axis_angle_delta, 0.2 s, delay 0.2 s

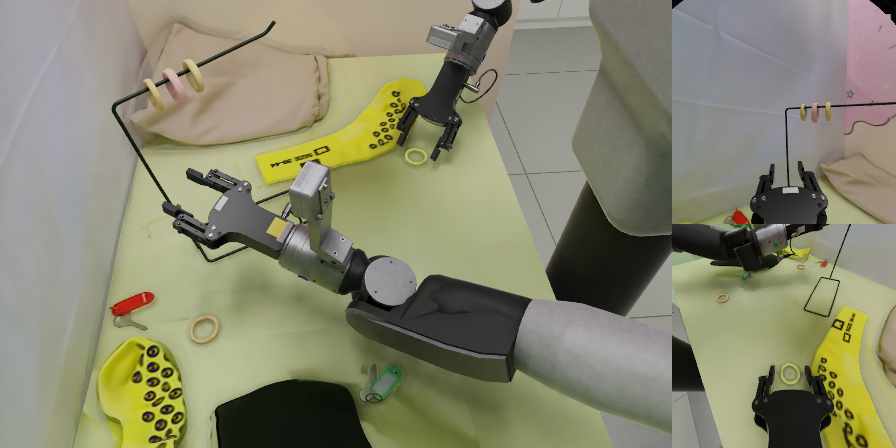R 218 -233 28, 49 59 -64, 77 -64 0, 55. L 548 -21 155, 87 -45 21, -48 -87 13, 44. Camera 394 460 635, -3 -66 -75, -100 7 -1

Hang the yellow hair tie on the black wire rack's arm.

right position: 0.1 0.0 -1.3; rotation: -0.79 -0.61 -0.07 0.1; gripper: 5.2
left position: -2.0 5.0 -0.1; rotation: 0.31 0.18 0.93 6.6; gripper: 4.5
